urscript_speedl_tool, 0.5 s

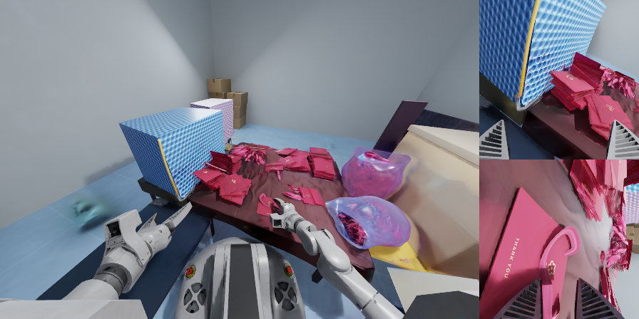R 219 626 520, -14 49 86, -7 -87 48, 40. L -234 427 314, 0 39 92, 94 -32 14, 119. Base. Camera 661, 1 53 85, 100 -2 0

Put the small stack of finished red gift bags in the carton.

speedl(in_tool([-0.026, -0.070, -0.126, -0.01, -0.01, 0.01]), a=5) # right
rq_move(166) # right
speedl(in_tool([0.000, 0.000, 0.000, 0.00, 0.00, 0.00]), a=5) # left
rq_move(2) # left
set_base([0.000, 0.000, 0.000])
